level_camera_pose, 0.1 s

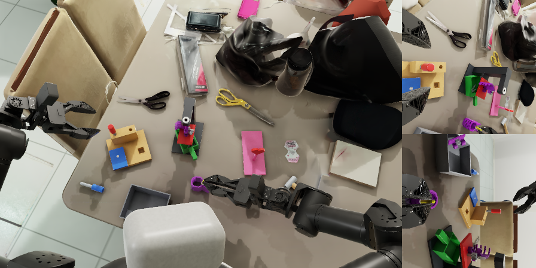R 33 1096 333, -87 34 35, 37 -1 93, 5. L -319 975 496, 72 66 24, 31 0 -95, 65. Camera 1164, 1 91 42, 100 -1 0
R508774333413534535537499593005 L420744374572566524531500405065

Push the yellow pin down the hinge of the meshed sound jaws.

R508775333413534535537499593000 L420744374572566524531500405066
